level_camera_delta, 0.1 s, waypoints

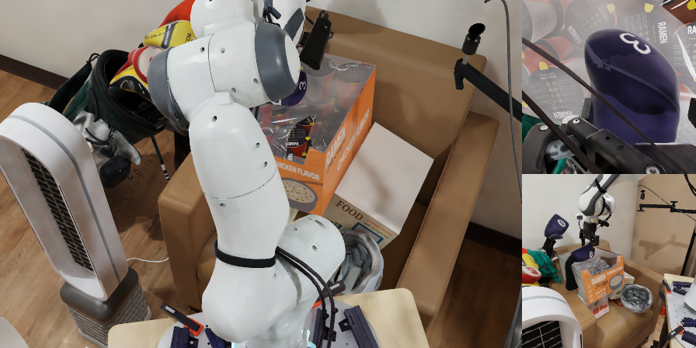R 45 1044 1094, -2 99 14, -26 13 -96, 87. Camera 1306, 0 79 61, 100 0 0

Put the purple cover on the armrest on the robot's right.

R508512509500498499499
